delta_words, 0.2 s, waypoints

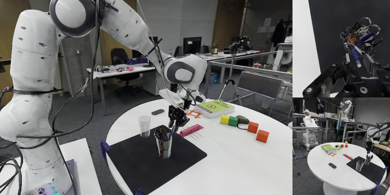R 118 417 651, -29 96 -2, -43 -11 90, 32. Camera 590, -1 37 93, 100 2 0

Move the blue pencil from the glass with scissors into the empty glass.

R right 2 down 8 away 5 tipright 1 close 1
